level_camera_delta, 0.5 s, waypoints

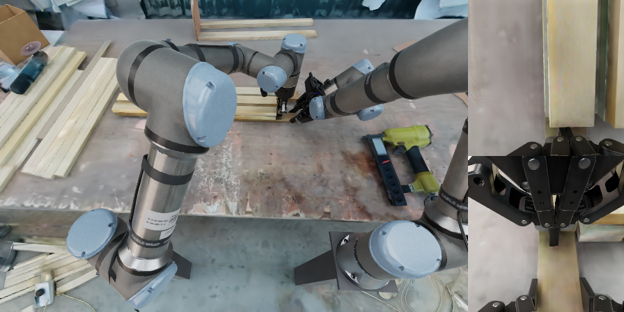R 225 736 647, -64 76 4, 6 0 100, 45. L 169 717 646, 0 100 0, 6 0 100, 1. Camera 757, -3 85 52, 100 3 0

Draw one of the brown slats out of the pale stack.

R531499499500500500460 L500500500500501500499
